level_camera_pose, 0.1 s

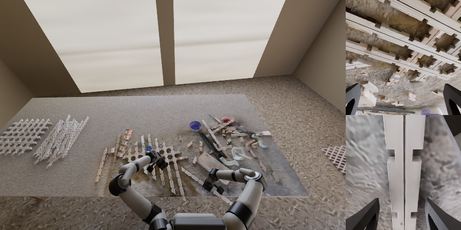R 236 1221 375, -4 100 4, -60 1 -80, 47. L -114 1098 521, 30 92 24, -63 0 77, 87. Camera 1239, -2 72 69, 100 3 0
R559805344496600504440501420047 L471774380530592524437500577087

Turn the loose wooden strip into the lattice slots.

R559806344496600504440501420004
